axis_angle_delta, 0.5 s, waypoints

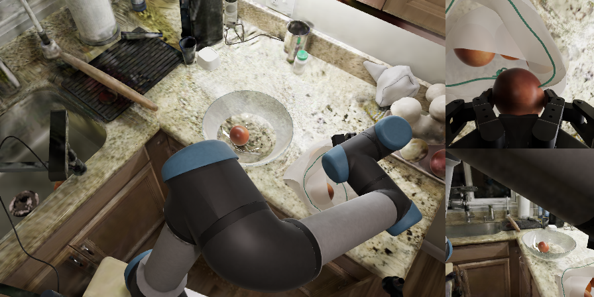R 603 -258 111, 22 12 -97, 86 44 25, 60. Camera 20 -93 1010, 48 18 -86, 36 -93 0

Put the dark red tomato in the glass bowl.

position: 4.4 17.1 4.9; rotation: -0.10 0.68 -0.73 15.3; gripper: 6.0
